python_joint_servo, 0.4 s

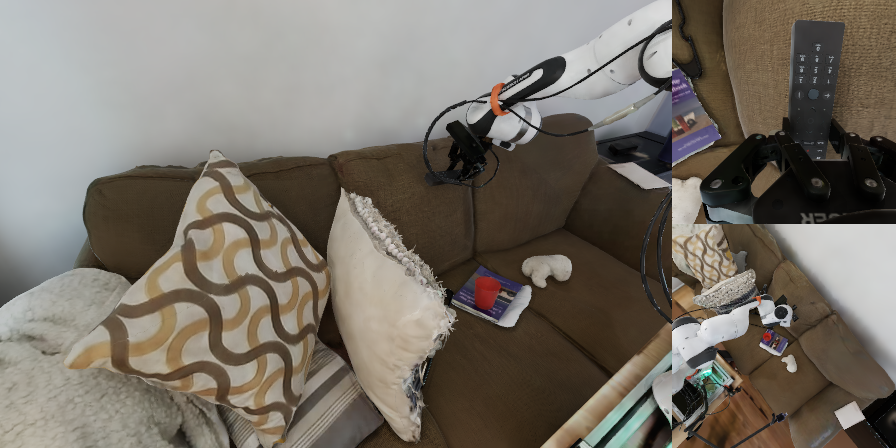R joints -17 44 3 -92 17 154 66, 747 -186 364, 34 7 -94, 93 -12 34, 46. Camera 77 708 884, 68 -45 -58, -53 -85 4
arm.servo_j([-0.302, 0.771, 0.045, -1.605, 0.288, 2.684, 1.158])
arm.gripper.move(0.046)

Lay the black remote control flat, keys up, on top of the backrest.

arm.servo_j([-0.269, 0.835, 0.057, -1.357, 0.288, 2.641, 1.175])
arm.gripper.move(0.006)
